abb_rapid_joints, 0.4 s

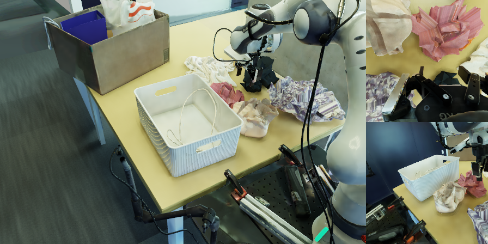R joints -13 40 -1 -92 0 140 68, 705 -180 123, 12 -3 -99, 98 14 12, 79. Camera -217 604 878, 68 -35 -65, -46 -89 0
MoveAbsJ [-13.5,40.3,-0.9,-92.3,0.4,140.0,67.6], vmax, fine, tool0;
g_MoveTo 79.0;

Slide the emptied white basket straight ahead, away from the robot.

MoveAbsJ [-9.1,19.9,-0.8,-107.6,-1.1,132.6,74.1], vmax, fine, tool0;
g_MoveTo 73.3;
